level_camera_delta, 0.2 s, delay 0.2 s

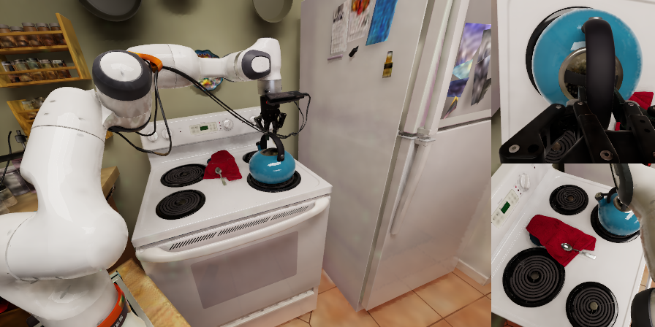R 83 260 794, -1 100 -2, -92 -1 -40, 31. Camera 462, -4 43 90, 100 9 0

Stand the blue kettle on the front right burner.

R507504506502500499470
